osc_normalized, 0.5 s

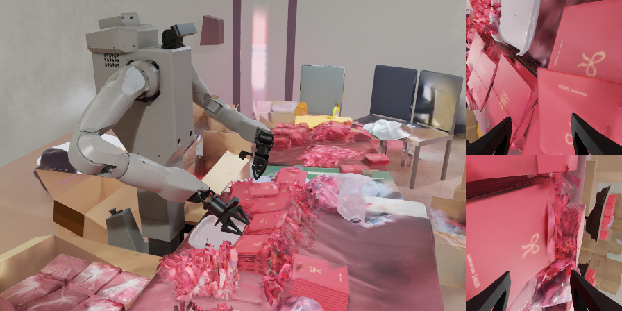R 518 -335 137, 86 -7 -50, 50 -5 86, 54. L 431 139 146, 4 -78 -62, -26 59 -76, 53. Camera 952 -1661 925, -31 89 -34, 94 34 0

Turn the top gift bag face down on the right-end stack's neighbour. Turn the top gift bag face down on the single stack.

[0.000, 0.000, 0.000, 0.000, 0.000, 0.000, -0.20, 0.011, -0.042, -0.160, 0.227, -0.216, -0.357, -0.19]
